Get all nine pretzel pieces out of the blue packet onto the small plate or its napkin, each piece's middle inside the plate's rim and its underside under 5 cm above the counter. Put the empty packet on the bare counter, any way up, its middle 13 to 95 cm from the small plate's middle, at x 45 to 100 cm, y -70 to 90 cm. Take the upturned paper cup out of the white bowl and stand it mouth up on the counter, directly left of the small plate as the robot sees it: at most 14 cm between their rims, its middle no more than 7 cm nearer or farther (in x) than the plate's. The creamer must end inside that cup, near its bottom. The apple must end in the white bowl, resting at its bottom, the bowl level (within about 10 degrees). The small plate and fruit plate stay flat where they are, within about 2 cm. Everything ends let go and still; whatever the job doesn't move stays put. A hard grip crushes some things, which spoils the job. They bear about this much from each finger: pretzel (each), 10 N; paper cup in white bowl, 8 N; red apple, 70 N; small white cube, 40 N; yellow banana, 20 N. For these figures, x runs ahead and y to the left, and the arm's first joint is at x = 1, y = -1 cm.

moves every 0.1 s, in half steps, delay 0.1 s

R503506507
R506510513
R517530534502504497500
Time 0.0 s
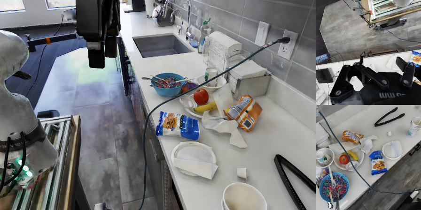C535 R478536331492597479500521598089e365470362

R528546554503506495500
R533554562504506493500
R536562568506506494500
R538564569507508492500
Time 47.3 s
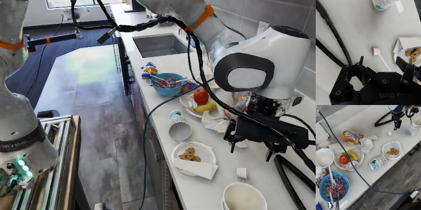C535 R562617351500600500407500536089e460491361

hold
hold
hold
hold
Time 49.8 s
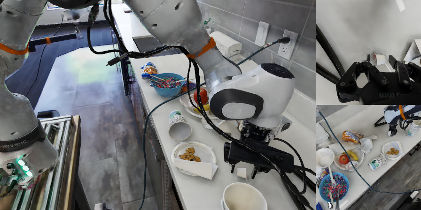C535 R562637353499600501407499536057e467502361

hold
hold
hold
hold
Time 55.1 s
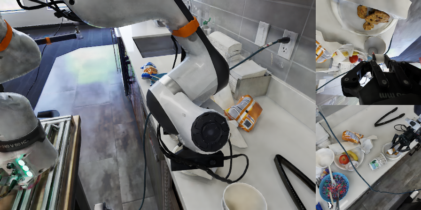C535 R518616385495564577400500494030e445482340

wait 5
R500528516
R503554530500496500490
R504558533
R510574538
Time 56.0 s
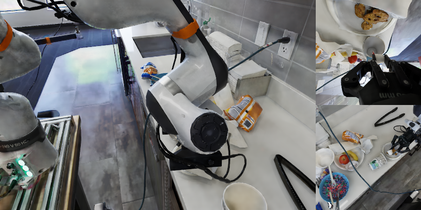C535 R516618387494563577400499493030e446483340

R517576538499496497490
R524572533
R526560534
R524550533499500495490
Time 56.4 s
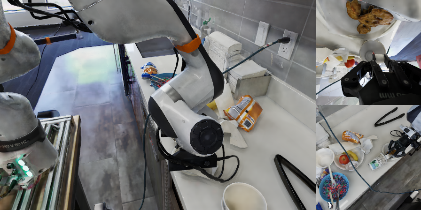C535 R515625392491563577400497491030e451487340

R523540532499500495490
R522532530498500492490
R521528524498500492490e520526486
R520528521497500493490e518526485
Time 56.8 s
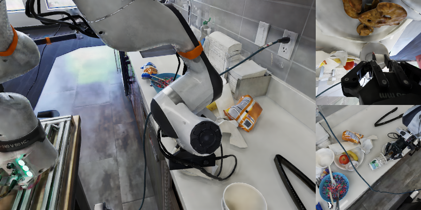C535 R515629396491563577401497490030e454490340

R518528520499500495490
R516526516
R516526512
R516522508
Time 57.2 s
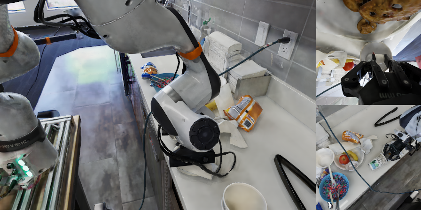C535 R515631400491563577401498490030e455491340

R519518504
R519516500
R519516500499502495490
R519516500
R519516500
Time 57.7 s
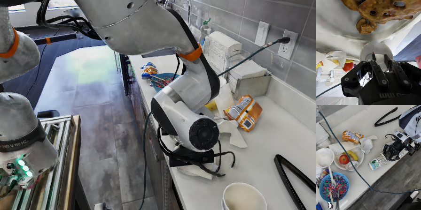C535 R515631400491563577401498490030e455492339

R516514500
R512510500
R505506499
hold
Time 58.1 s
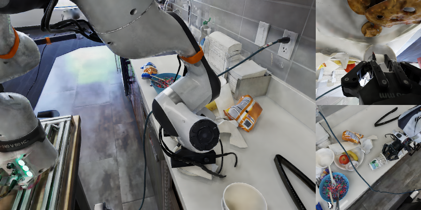C535 R517633401493564577400500491030e456493338

hold
hold
hold
hold
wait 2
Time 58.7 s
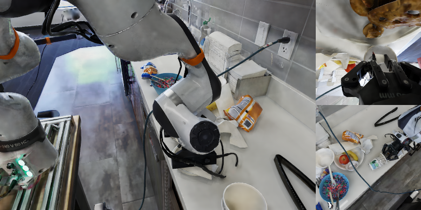C535 R518633401493563577400500491030e457494338

hold
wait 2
R498498499499500502514
R498498499499500502507
R498498499499500502507
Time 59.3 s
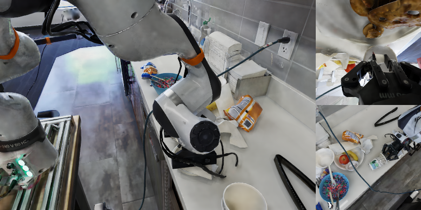C535 R518633401493564577400500490033e457494338

hold
R498494492
R499492486
R500478469
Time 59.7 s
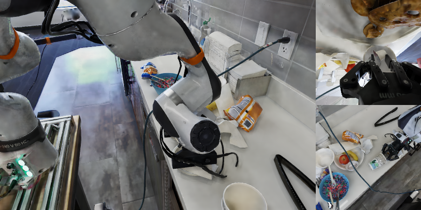C535 R518633400493564577400500490037e456494338

R501464456
R498436452499500502500
R495412455e441440509
R490404473487500502500e431426533
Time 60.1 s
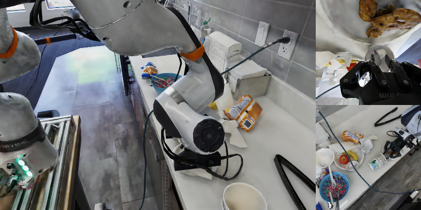C535 R520629395494565576400501491037e453490338

R485406491478500501500
R479424511469498500500
R476442521462498501500
R478466517463500499500
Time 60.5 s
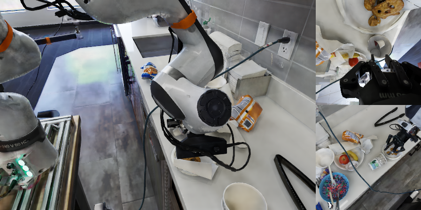C535 R520617392494572569400501491037e445481343

R483482513471500499500
R487492506482500499500
R491500499489502498500
R496506495
